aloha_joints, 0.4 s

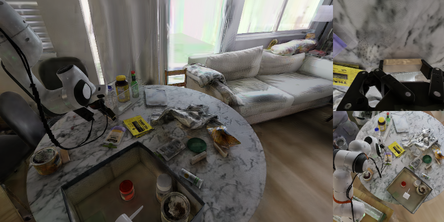R joints 22 37 -12 -120 -30 182 45, 637 147 12, 40 -1 -92, 3 100 0, 76. Camera 232 -527 556, 67 48 -57, 59 -81 1
[0.386, 0.646, -0.214, -2.099, -0.522, 3.176, 0.785, 0.86]

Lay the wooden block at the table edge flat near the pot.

[0.844, 0.526, -0.588, -2.379, -0.443, 3.222, 1.068, 0.40]
